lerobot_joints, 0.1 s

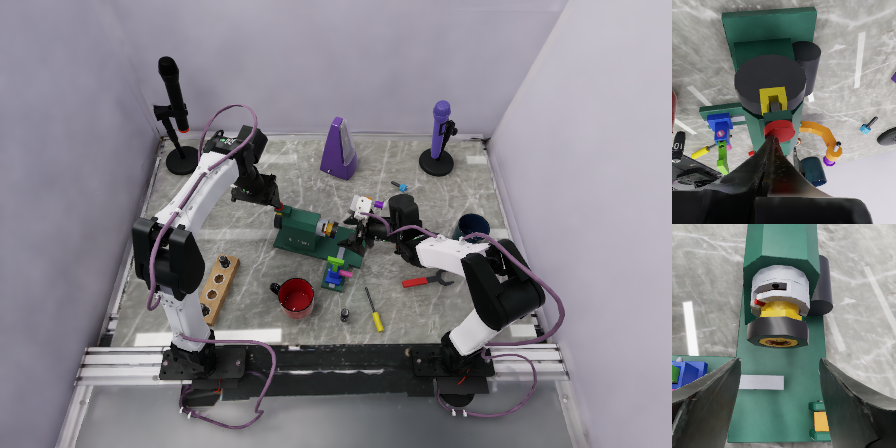R joints 25 93 40 24 -43 -27, 317 -43 115, 29 89 -34, 96 -26 13, 65. L joints -19 108 101 -75 5 -93, 359 142 180, 12 -13 -98, 95 -26 15, 0. Camera -165 17 978, 51 -4 -86, -2 -100 3
{"right_j1.pos": 25.5, "right_j2.pos": 93.3, "right_j3.pos": 40.3, "right_j4.pos": 24.4, "right_j5.pos": -43.4, "right_j6.pos": -27.3, "right_grip.pos": 73, "left_j1.pos": -18.7, "left_j2.pos": 107.7, "left_j3.pos": 100.6, "left_j4.pos": -74.8, "left_j5.pos": 4.7, "left_j6.pos": -92.8, "left_grip.pos": 0}

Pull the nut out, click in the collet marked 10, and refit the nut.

{"right_j1.pos": 25.5, "right_j2.pos": 92.8, "right_j3.pos": 40.3, "right_j4.pos": 24.2, "right_j5.pos": -43.3, "right_j6.pos": -27.2, "right_grip.pos": 74, "left_j1.pos": -18.7, "left_j2.pos": 108.8, "left_j3.pos": 100.9, "left_j4.pos": -75.1, "left_j5.pos": 4.1, "left_j6.pos": -92.6, "left_grip.pos": 0}
